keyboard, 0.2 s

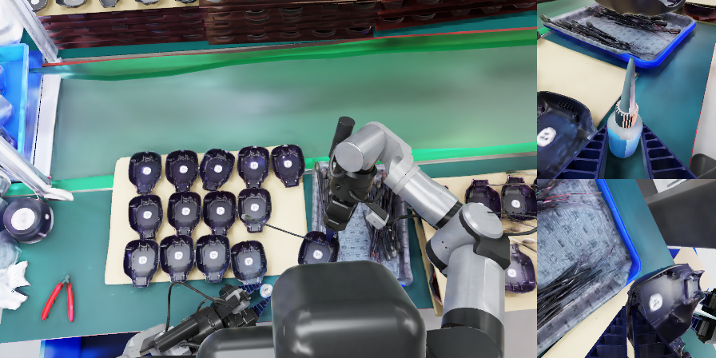R 148 1094 258, -9 86 -50, -44 -49 -76, 8. L -10 1182 142, 77 37 52, 56 0 -83, 33. Camera 1223, 0 94 35, 100 0 0

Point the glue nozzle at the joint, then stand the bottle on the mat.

R> x8 L> a1 r4 w1 k1 l1 x33
